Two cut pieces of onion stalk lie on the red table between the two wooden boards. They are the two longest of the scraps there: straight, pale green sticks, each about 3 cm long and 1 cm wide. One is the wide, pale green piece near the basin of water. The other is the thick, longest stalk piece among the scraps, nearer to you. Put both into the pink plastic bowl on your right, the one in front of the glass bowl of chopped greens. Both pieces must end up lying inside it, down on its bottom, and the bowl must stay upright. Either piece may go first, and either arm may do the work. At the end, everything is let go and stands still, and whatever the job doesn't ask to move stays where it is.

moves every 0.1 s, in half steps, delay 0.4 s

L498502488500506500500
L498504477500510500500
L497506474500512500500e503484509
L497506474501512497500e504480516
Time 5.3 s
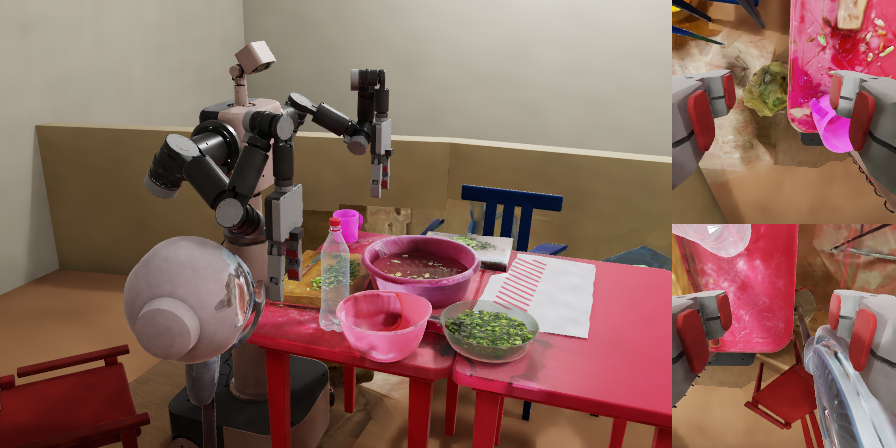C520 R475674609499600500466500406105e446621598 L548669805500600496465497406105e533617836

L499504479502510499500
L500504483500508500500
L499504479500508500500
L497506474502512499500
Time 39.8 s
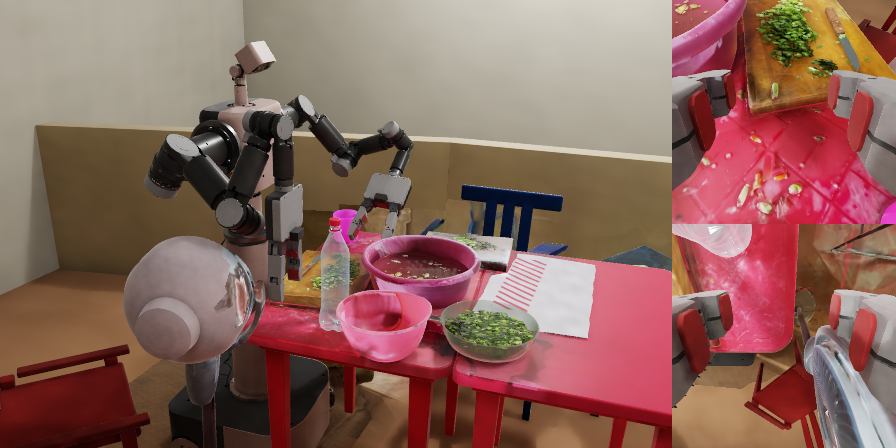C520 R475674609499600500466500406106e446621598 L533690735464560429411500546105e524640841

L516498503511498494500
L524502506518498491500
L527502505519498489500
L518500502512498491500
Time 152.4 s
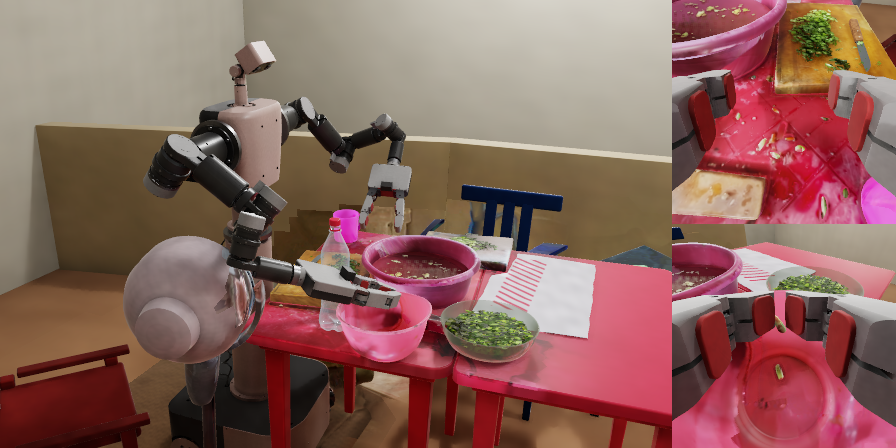C520 R544675597588536532534500406013e451637625 L544683748479557420404502527105e517640859

R515536499500502511500e513482506
R523562500496502518500e521470511
R524570506492500524500e524464515
R519560510491498522500e522466513
R512536510492496513500e513476508
R504512505495498504500e505490502
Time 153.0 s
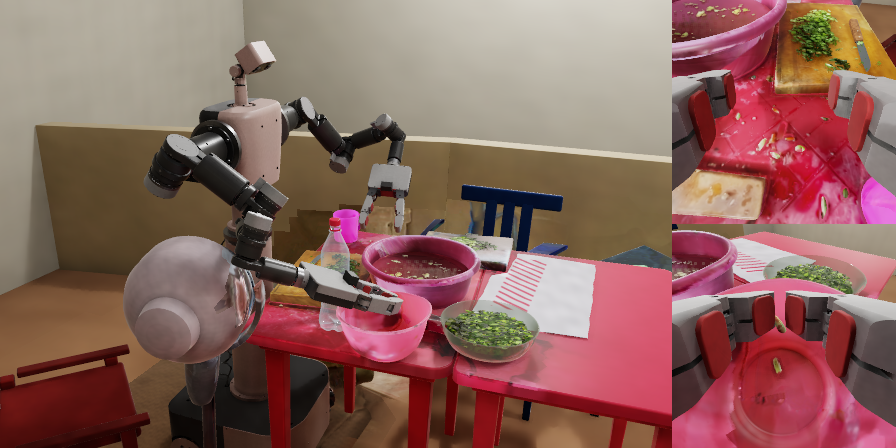C520 R546682597585542531533501406013e453635625 L544683748479557420404502527105e517640859

hold
hold
hold
hold
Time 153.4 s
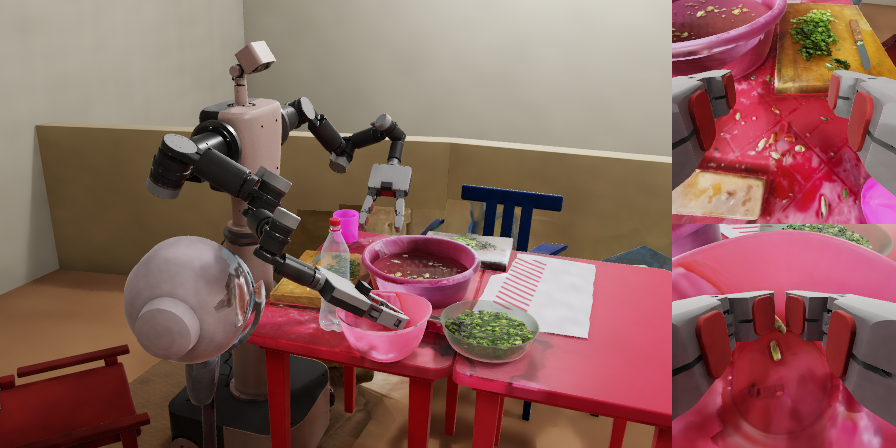C520 R549692598579555529534500406013e457629627 L544683748479557420404502527105e517640859

R501508497498500507500
R501516496498500511500
R501514497495498510500
R501514497495500510500
R501510497498500507500
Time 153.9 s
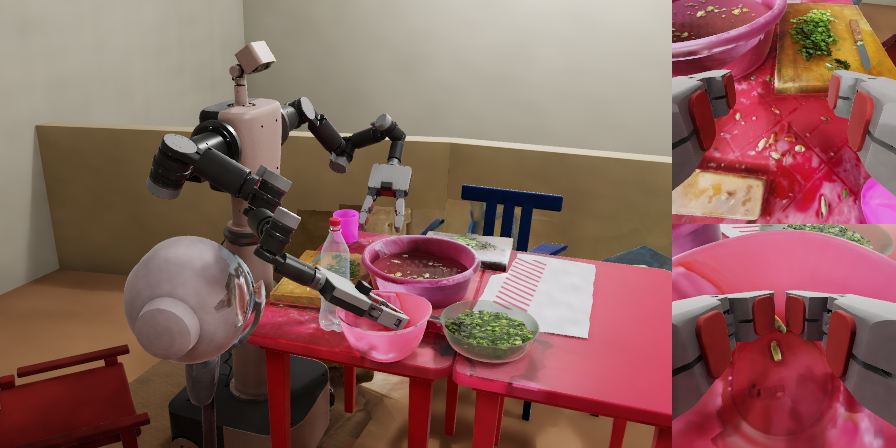C520 R549693598578556528534500406013e457629628 L544683748479557420404502527105e517640859

R497508497498500507500
R496510495497500510500
R497508497497500510500
R497506497496500508500
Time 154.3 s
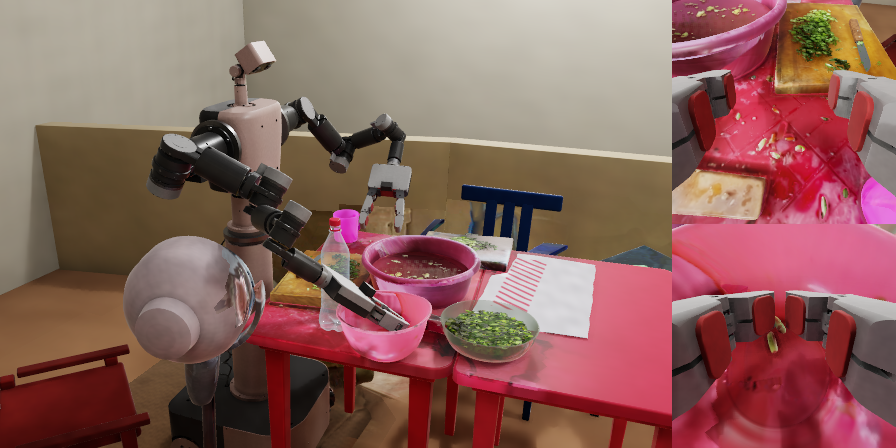C520 R549696597573562527534500406013e458627628 L544683748479557420404502527105e517640859

R497506497496500508500
R497506499498500507500
R499504498498500505500
R497504497
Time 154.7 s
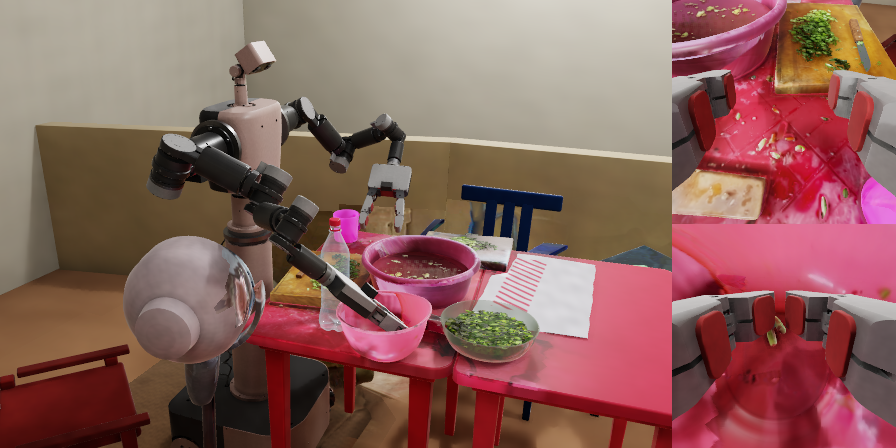C520 R549698596569568525534500406013e458626627 L544683748479557420404502527105e517640859

R497504499498498505500
R497504499498500505500
R497502499499500504500
R497502497499500504500
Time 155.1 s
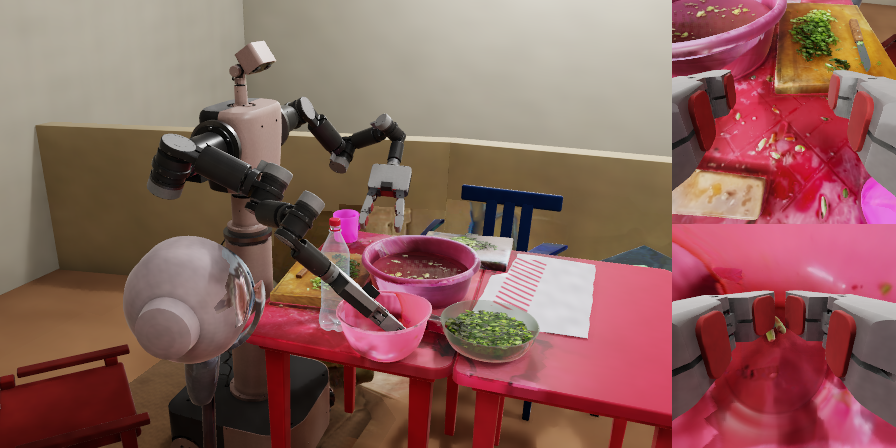C520 R548699595566571524534500406013e459625627 L544683748479557420404502527105e517640859

R495502498497500503500
R497502499498500505500
R498502501
R496502499499500503500
